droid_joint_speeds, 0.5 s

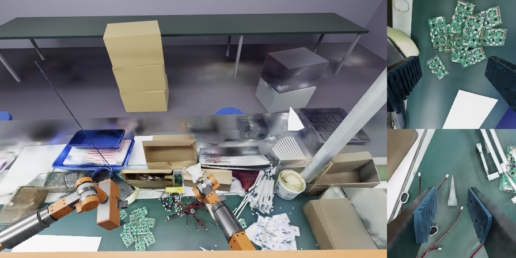R joints 118 -115 -95 -42 -46 75 94, 406 -125 44, 18 -38 -91, -90 -43 0, 32. L joints -96 -61 142 -113 -23 87 19, 341 306 140, 4 -10 -99, -96 -27 -1, 71. Torso joints 359. Base. Camera 60 -1 954, 69 0 -73, -1 -100 0

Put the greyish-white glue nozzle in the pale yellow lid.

[0.07, 0.02, 0.00, 0.24, 0.00, -0.12, 0.12, 0.64, 0.00, 0.00, 0.00, 0.00, 0.00, 0.00, 0.00, 0.20, 0.000, 0.000, 0.000, 0.000]
